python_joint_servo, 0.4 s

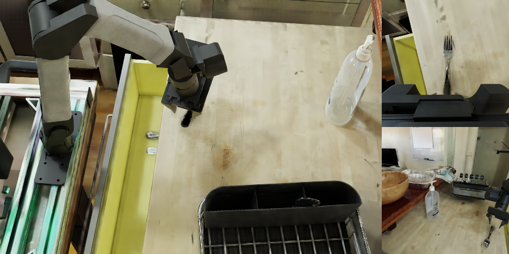R joints 21 100 57 -35 -17 -54, 284 124 36, 7 34 -94, 97 -23 -2, 49. Camera 357 -538 1001, -5 54 -84, 100 9 0
arm.servo_j([0.361, 1.752, 0.994, -0.617, -0.298, -0.942])
arm.gripper.move(0.049)

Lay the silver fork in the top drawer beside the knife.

arm.servo_j([0.365, 1.816, 0.968, -0.528, -0.277, -0.916])
arm.gripper.move(0.051)
